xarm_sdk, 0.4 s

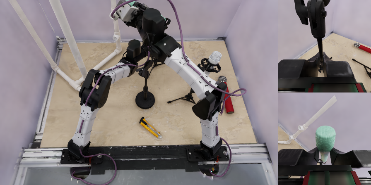R 498 11 452, 95 31 2, 18 -59 79, 36. L 544 -93 193, 64 -77 1, -77 -64 -1, 9. Camera -176 29 964, 48 -1 -88, -2 -100 0
right.set_servo_cartesian([498.2, 11.5, 452.2, 88.7, -38.1, 109.1])
right.set_gripper_position(342)
left.set_servo_cartesian([544.2, -92.7, 192.6, -42.8, -89.6, 172.8])
left.set_gripper_position(88)

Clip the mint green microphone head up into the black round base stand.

right.set_servo_cartesian([493.2, 27.1, 464.6, 87.0, -38.0, 109.3])
right.set_gripper_position(0)
left.set_servo_cartesian([544.0, -93.0, 186.8, -197.1, -89.4, -33.0])
left.set_gripper_position(0)
